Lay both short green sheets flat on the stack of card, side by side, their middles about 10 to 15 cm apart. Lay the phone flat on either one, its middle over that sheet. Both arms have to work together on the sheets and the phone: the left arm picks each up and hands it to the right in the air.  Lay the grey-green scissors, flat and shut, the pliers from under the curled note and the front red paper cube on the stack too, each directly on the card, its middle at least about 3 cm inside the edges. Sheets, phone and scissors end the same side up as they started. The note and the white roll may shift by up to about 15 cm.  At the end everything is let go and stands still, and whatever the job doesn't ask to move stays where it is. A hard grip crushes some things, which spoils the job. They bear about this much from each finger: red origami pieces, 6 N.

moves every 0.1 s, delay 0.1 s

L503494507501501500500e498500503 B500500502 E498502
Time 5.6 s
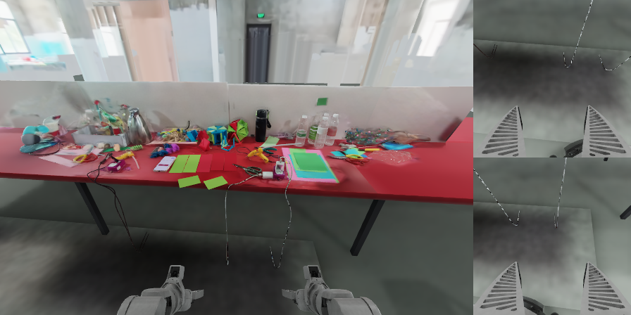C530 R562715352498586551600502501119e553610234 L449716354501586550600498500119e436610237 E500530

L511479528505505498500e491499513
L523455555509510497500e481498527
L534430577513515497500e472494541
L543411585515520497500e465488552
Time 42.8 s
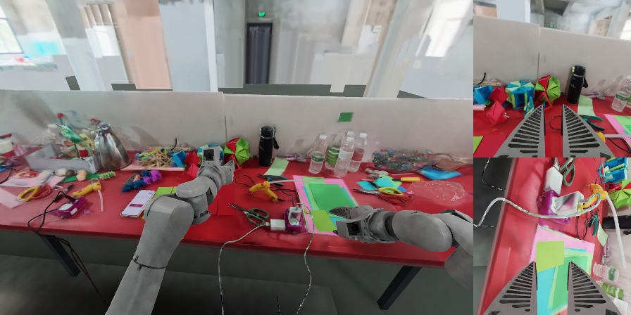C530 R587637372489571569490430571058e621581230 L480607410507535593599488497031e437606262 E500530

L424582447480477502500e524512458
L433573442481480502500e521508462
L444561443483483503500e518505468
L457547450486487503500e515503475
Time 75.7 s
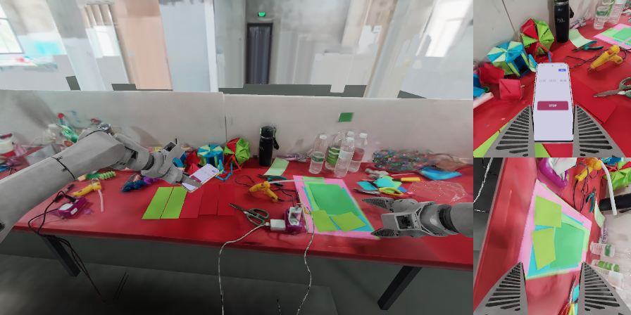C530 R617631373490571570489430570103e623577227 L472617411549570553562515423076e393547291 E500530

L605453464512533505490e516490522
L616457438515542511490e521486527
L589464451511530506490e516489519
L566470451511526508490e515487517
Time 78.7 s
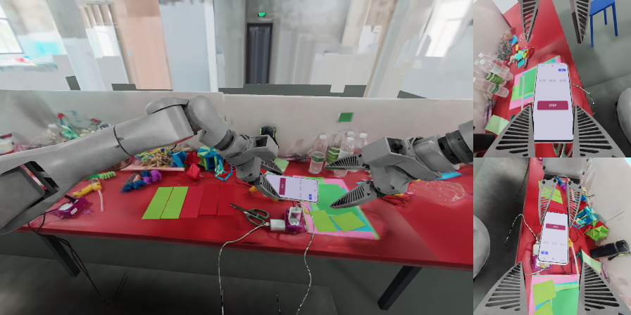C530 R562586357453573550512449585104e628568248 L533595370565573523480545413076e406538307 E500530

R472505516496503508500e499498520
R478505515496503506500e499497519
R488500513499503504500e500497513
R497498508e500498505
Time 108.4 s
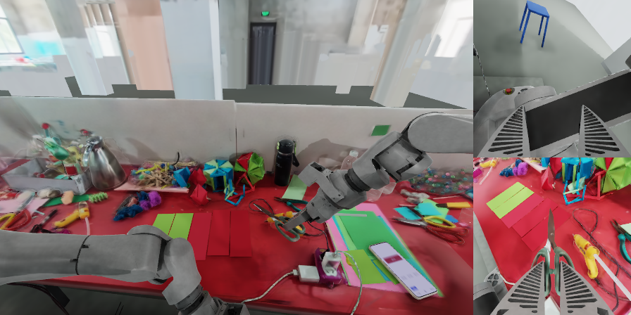C531 R540611355452583528571519568025e629531272 L508654265550569449467461414100e394552294 E500530

R504471509501505507490e503498488
R502493502
hold
R501502499
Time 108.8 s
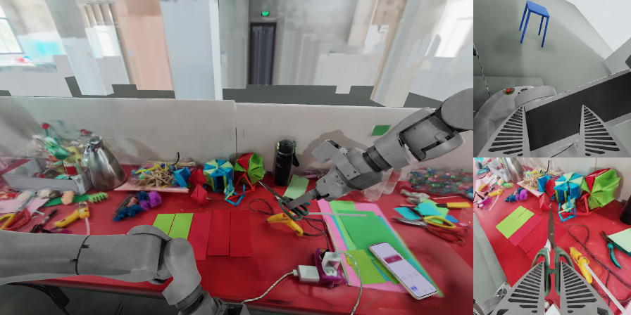C531 R541603357448580531573522565025e631530267 L508654265550569449467461414100e394552294 E500530

R501502499
R501503499
hold
hold
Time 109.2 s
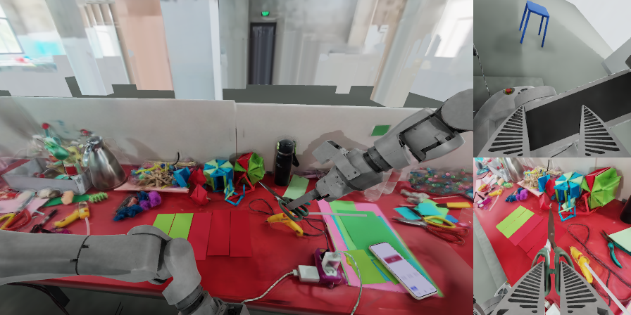C531 R542604357448580530573523565025e631530268 L508654265550569449467461414100e394552294 E500530

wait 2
R502501505e500499501
R507502519501502502490e499500503
R514505537503504503490e499501504
R524511550505505504490e498502506
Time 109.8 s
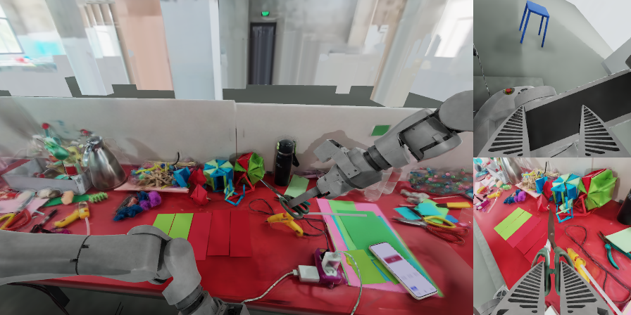C531 R545604364447578533574523563025e630530269 L508654265550569449467461414100e394552294 E500530

R536516557507505504490e498503506
R548520560508503502490e497503508
R558525554509500498490e496504511
R566533540508496494490e496505511
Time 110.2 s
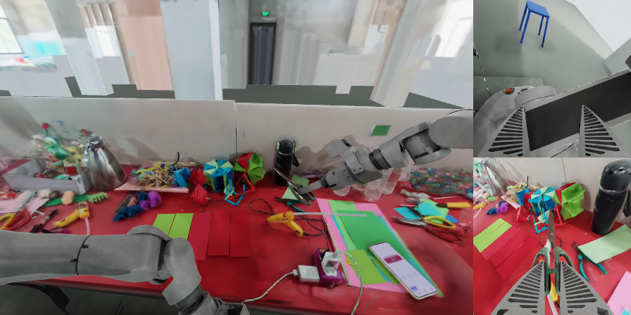C531 R568614388448573543575516564025e629531272 L508654265550569449467461414100e394552294 E500530

R571538523506492491490e496505510
R573542507504488489490e496505511
R572543490501485487490e496505510
R568540476497484485490e496505509
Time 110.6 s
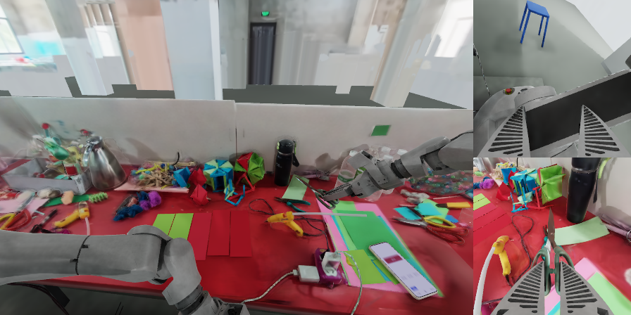C531 R594629389452579539566503575025e628533275 L508654265550569449467461414100e394552294 E500530

R562535467495484485490e496505508
R553530464493486488490e497505506
R541521469494489491490e497504505
R525513480496493494490e498502503
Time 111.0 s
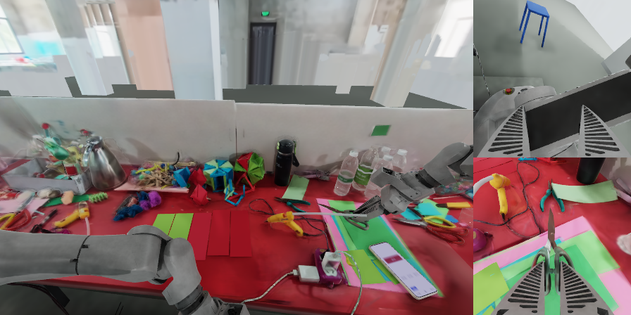C531 R617641375461589522551500586025e627535278 L508654265550569449467461414100e394552294 E500530

R509505492498497497490e499501501
hold
R498500501
R498500501
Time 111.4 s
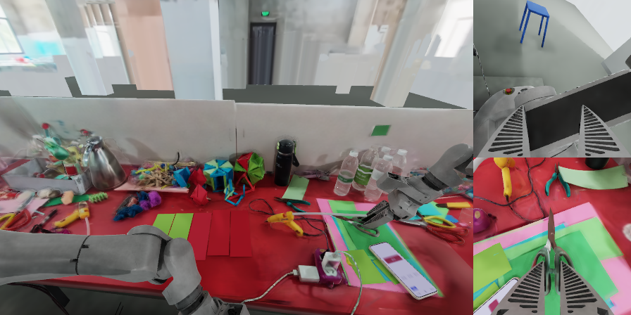C531 R619643372463591520549501587025e627535278 L508654265550569449467461414100e394552294 E500530

R498499501
hold
hold
hold
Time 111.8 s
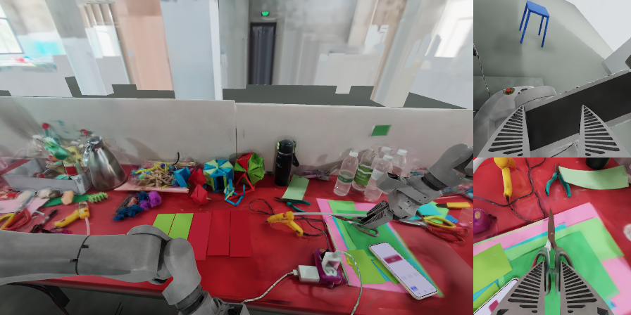C531 R619643372463591520548501587025e626536279 L508654265550569449467461414100e394552294 E500530

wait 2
R499505501
R498510501
R498513502
R497511503
R498508502
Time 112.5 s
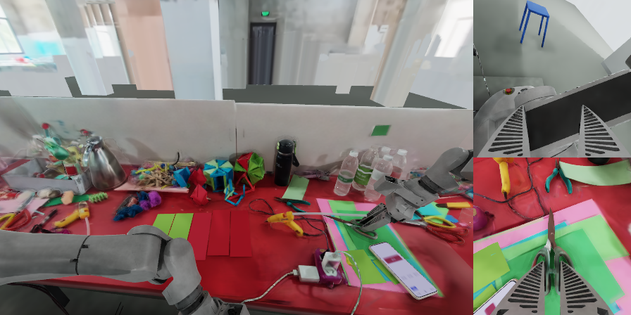C531 R618647372464591519549501587025e626537280 L508654265550569449467461414100e394552294 E500530

R498504502
R499502503
R499502503
R499502502
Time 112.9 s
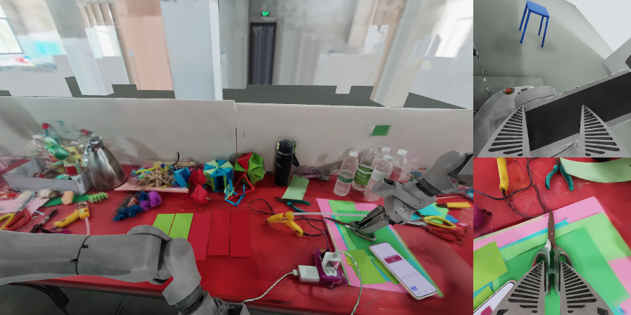C531 R618649372464591519549501587025e625538280 L508654265550569449467461414100e394552294 E500530

R498501503501500501514
R499500503501500501512
R499499502501500501511
R499499501
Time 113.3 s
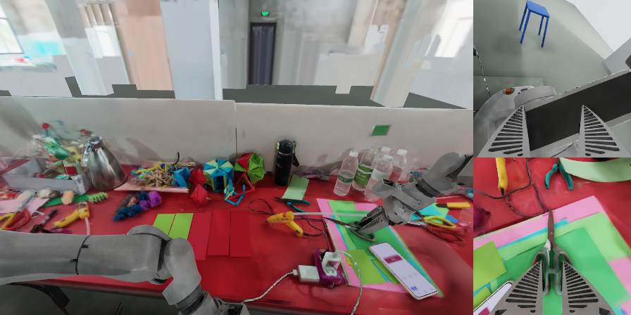C531 R618649373463591519549501587035e625539280 L508654265550569449467461414100e394552294 E500530

R499499501
hold
hold
R500493500
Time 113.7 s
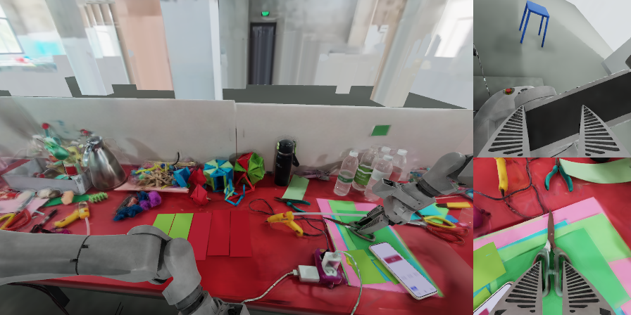C531 R618649373463591520548501587035e625538280 L508654265550569449467461414100e394552294 E500530

R500488500
R501485500
R503486498
R503486498
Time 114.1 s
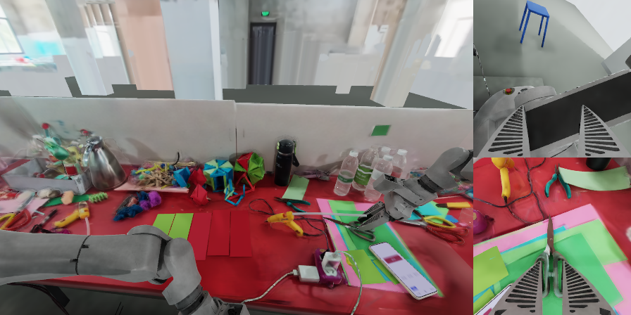C531 R617643374462590521548501588035e626537279 L508654265550569449467461414100e394552294 E500530

R503492498
R503498498
R503502496
R503502496
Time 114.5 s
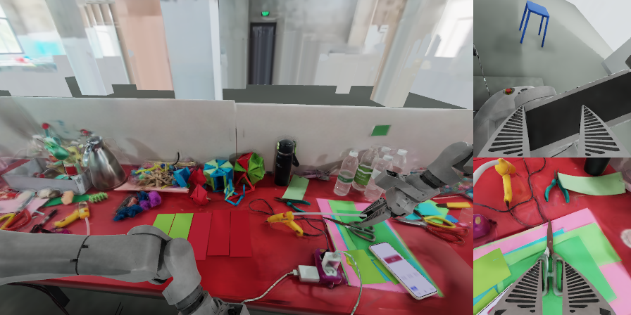C531 R617641374462590521548500587035e626535279 L508654265550569449467461414100e394552294 E500530

R503502496
R501501498
hold
hold
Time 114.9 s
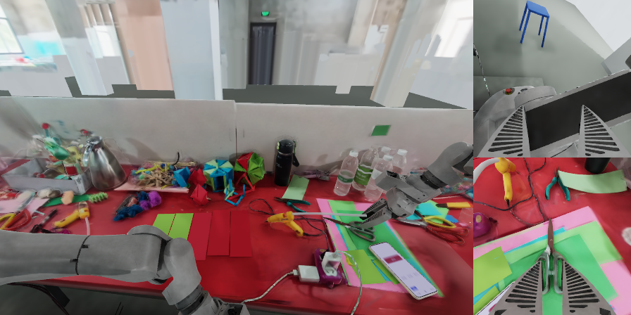C531 R618641373462590520549501587035e626535279 L508654265550569449467461414100e394552294 E500530

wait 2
R496499506501501500500e500499501
R484495523504504501500e497497506
R467489545507508503500e494495513
R452486558508512505500e490494520
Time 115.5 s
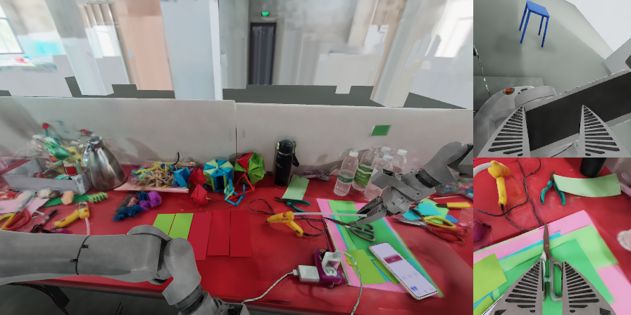C531 R612640382463589527554497584035e625534281 L508654265550569449467461414100e394552294 E500530

R442485562507514505500e486493525
R436488556505515505500e483492528
R434495542501515504500e480492529
R435503525497514501500e478492529
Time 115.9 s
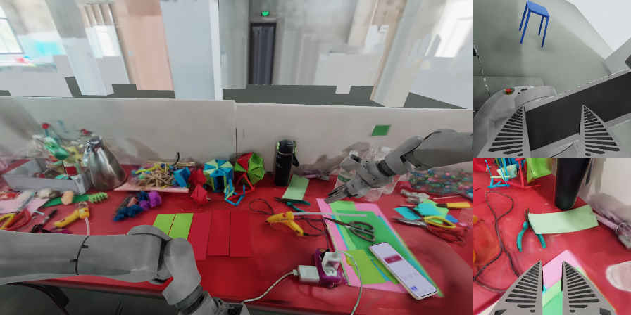C531 R590636404465584541572496569035e620531291 L508654265550569449467461414100e394552294 E500530

R438510508494512499500e477492527
R446516491492509498500e479493523
R455516482492507497500e481494519
R465511481493504497500e485496514
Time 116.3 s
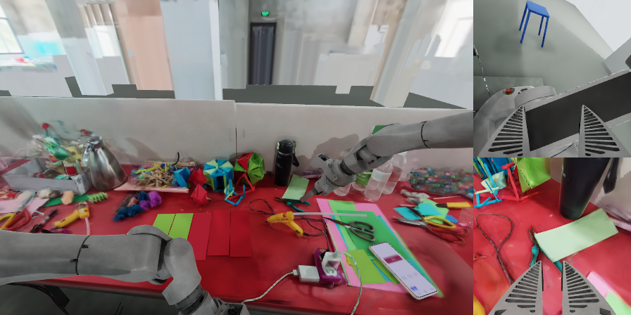C531 R569642402474589537582500557035e612528300 L508654265550569449467461414100e394552294 E500530

R477505487496502498500e490498509
R489501496e495499504
R494499500
R497498501
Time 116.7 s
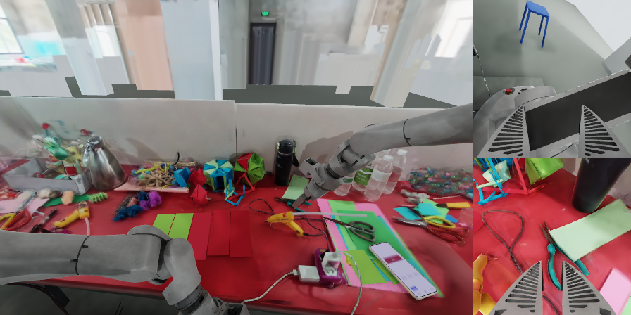C531 R565644400476591535583500556035e610527302 L508654265550569449467461414100e394552294 E500530

R498498502
R498498501
R498498501
R498498501
R498499501
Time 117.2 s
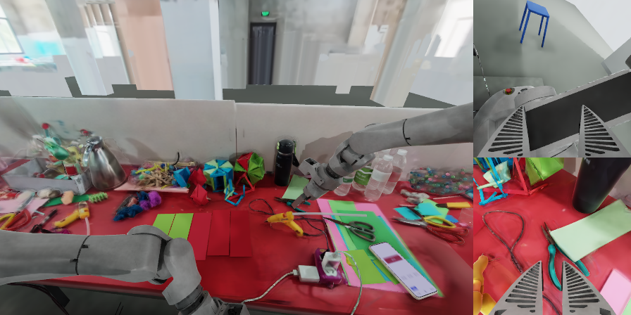C531 R564643400476591535583500555035e609528302 L508654265550569449467461414100e394552294 E500530

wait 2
R497503503500500500496
R496508505
R497514503
R497516500
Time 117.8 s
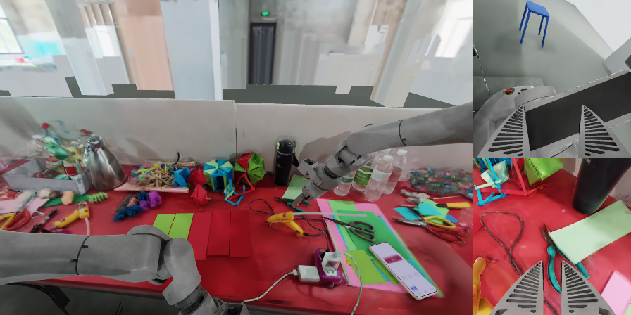C531 R564646401477591535583500555031e609529303 L508654265550569449467461414100e394552294 E500530

R498514500
R499509500
R499506501
R499503501500499500468
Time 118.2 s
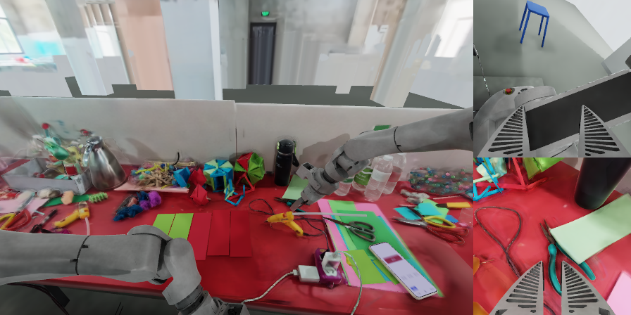C531 R564650401476591535583501555031e608531304 L508654265550569449467461414100e394552294 E500530

R499501501500499500468
R500501501500500500486
R501501501500500500486
R500501501500500500486
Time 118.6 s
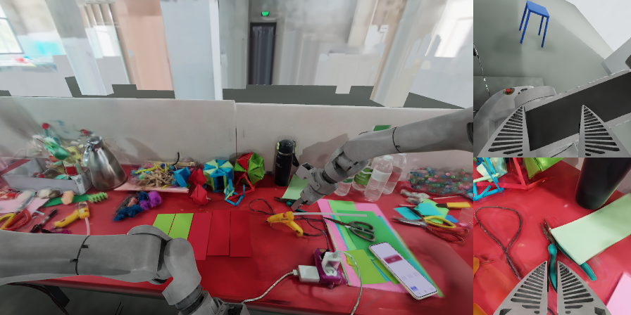C531 R563650401476591535583501555014e608531304 L508654265550569449467461414100e394552294 E500530

R502496497
R505492493
R507489491
R510489491
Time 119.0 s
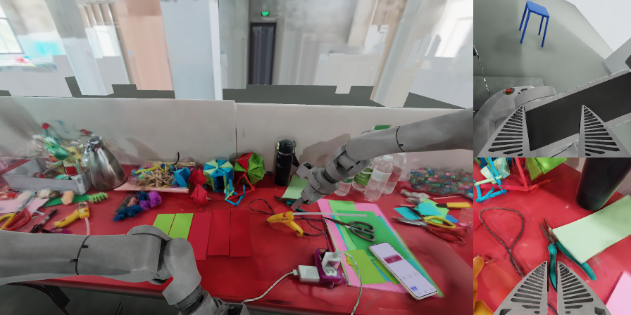C531 R563647400475590535583501556014e609530302 L508654265550569449467461414100e394552294 E500530

R509493493
R507491495
R506489495
R506486496
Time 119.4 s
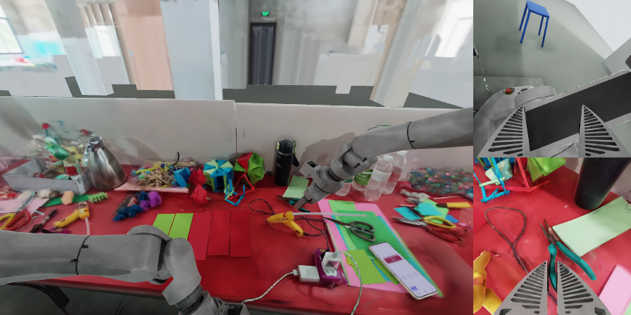C531 R565643397475590535583501556014e612527300 L508654265550569449467461414100e394552294 E500530

R507486496
R506490497
R505496498
R504500497
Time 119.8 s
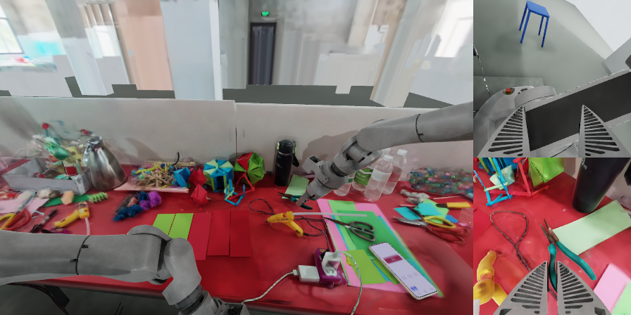C531 R566639397475590535583501556014e613525299 L508654265550569449467461414100e394552294 E500530

R503501497
R503501498
R503501498
R503501498
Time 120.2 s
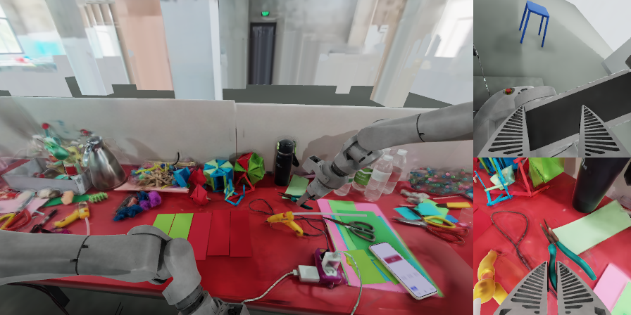C531 R566639397475590535583501556014e613525299 L508654265550569449467461414100e394552294 E500530

R502501499
hold
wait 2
R514499502500502500490e503500496
R546498507500505501490e510501489
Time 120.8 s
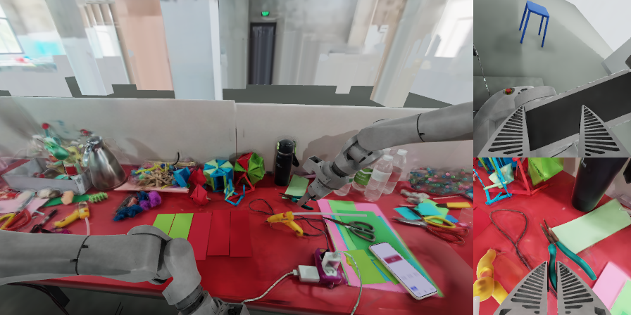C531 R568639396476591534584501555014e614525297 L508654265550569449467461414100e394552294 E500530

R584495509500510501490e517502482
R603492506500513501490e519503477
R597491500500512502490e517503478
R568493497501508502490e512502484
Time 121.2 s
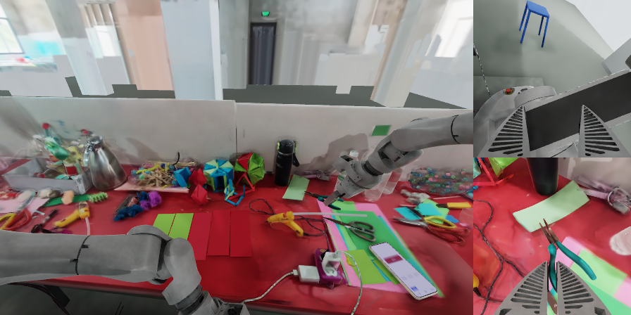C531 R604639395480591535591504542014e619525291 L508654265550569449467461414100e394552294 E500530

R530494500502504501490e506501492
R505495504
R499497504
R498498503
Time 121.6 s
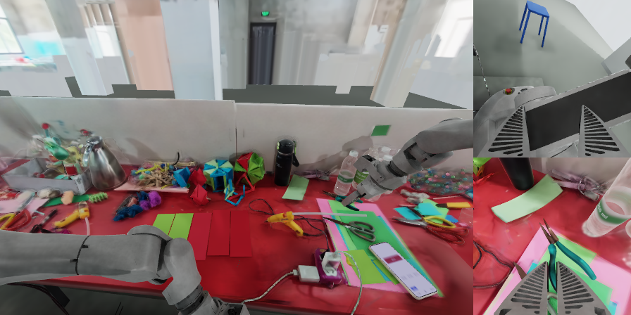C531 R611638394481591537592504539014e621526288 L508654265550569449467461414100e394552294 E500530

R498498503
R498498503
R498498503
R499498502
R499499502
hold
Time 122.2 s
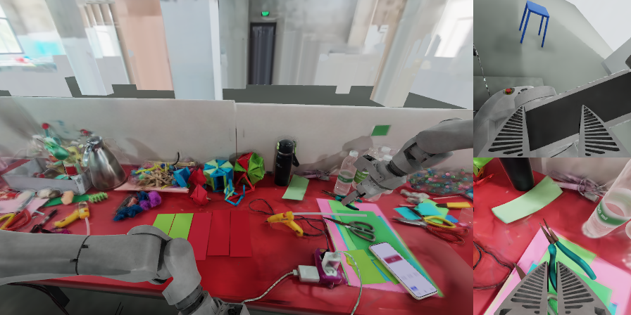C531 R611637395480591537592504539014e622526288 L508654265550569449467461414100e394552294 E500530

hold
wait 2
R516504498e501502498
R553512490501500499490e505507492
R583519477501500497490e509510485
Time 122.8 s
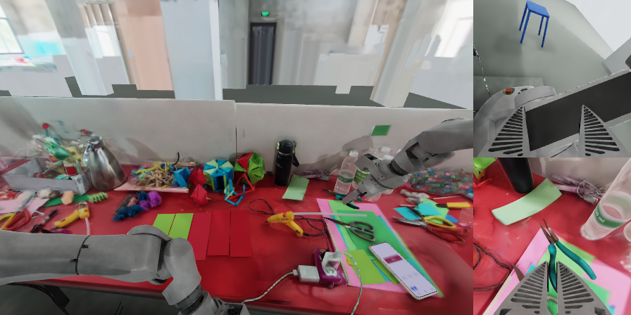C531 R623640393480590538591503540014e622527287 L508654265550569449467461414100e394552294 E500530

R573514476501499497490e508509486
R535506487e504504493
R509502496
R501502497
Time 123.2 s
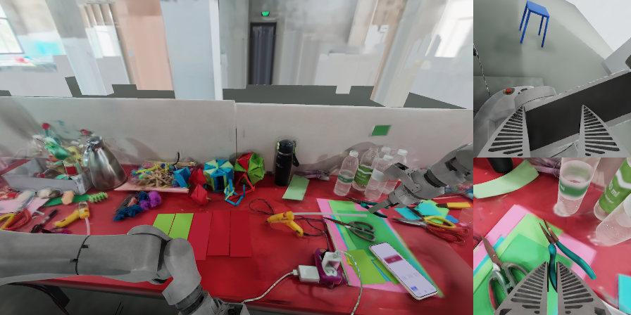C531 R637642388482590539591500541014e624529284 L508654265550569449467461414100e394552294 E500530

R501502497
R502502497
R502502497
hold
hold
